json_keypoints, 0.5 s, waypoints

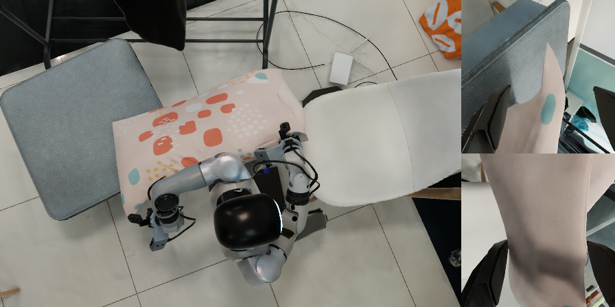R 189 217 727, 16 55 -82, -18 83 53, 72. L -329 77 597, -73 24 -65, -67 -3 74, 77. Camera -34 14 1878, 3 16 -99, 98 -21 0
{"right": {"points": [169.5, 150.5, 824.7, 197.5, 179.1, 702.6, 180.7, 255.1, 750.9]}, "left": {"points": [-241.4, 48.2, 674.5, -361.1, 75.1, 633.1, -296.2, 78.1, 561.1]}}

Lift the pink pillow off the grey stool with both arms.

{"right": {"points": [169.7, 150.4, 824.6, 194.4, 193.9, 712.0, 184.0, 240.2, 741.5]}, "left": {"points": [-243.6, 41.7, 672.2, -363.9, 68.0, 631.8, -299.4, 67.2, 558.1]}}
